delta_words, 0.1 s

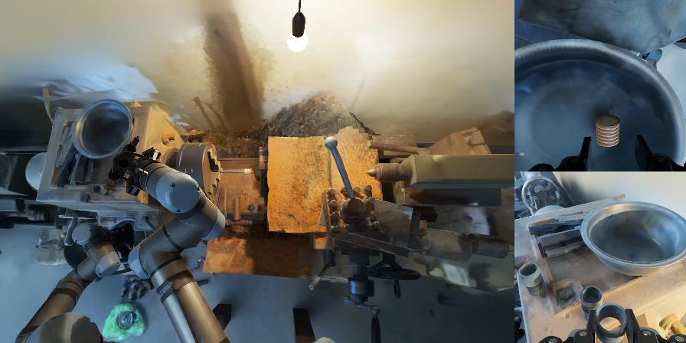R -425 662 189, -71 60 36, 45 0 89, 29. L -711 1131 -57, -7 98 -20, 39 -15 -91, 42. Camera 1051, -11 97 24, 99 11 0

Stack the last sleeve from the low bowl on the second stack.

R left 2 down 3 tipaway 0 close 29 L right 0 tipaway 0
